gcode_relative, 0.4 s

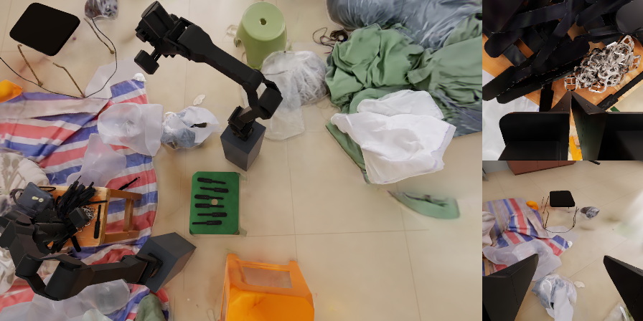R 351 -306 292, 80 1 -60, 2 -100 2, 86. L 301 363 30, -4 0 -100, -27 -96 1, 0. Camera -184 -12 990, 12 -19 -97, -84 -55 0

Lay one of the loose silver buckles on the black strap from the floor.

T1 G91 G1 X0.0 Y0.0 Z0.0 A0.0 B0.0 C0.0 S86.0
T2 G91 G1 X2.0 Y-1.2 Z-3.3 A0.1 B0.0 C-0.1 S0.0
